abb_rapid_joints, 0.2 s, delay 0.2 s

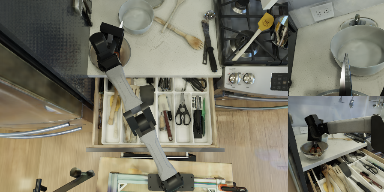R joints 29 158 146 -18 34 29, 647 265 88, 90 -14 -41, -24 -95 -18, 46. Camera 149 123 1022, 23 0 -97, 0 -100 1
MoveAbsJ [28.5,158.4,146.2,-17.7,33.7,29.5], vmax, fine, tool0;
g_MoveTo 45.7;

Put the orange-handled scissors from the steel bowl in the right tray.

MoveAbsJ [28.2,160.3,147.1,-19.9,34.6,28.2], vmax, fine, tool0;
g_MoveTo 45.6;
